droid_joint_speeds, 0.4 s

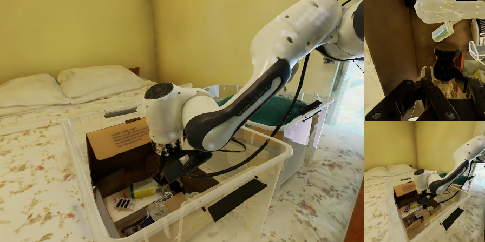R joints 23 54 23 -79 -40 122 70, 579 426 -27, 14 -21 -97, 13 97 -19, 41. Camera 164 747 422, 69 -60 -40, -66 -75 -2

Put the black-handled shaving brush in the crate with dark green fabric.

[-0.01, 0.00, -0.03, -0.06, -0.01, 0.06, 0.01, 0.54]
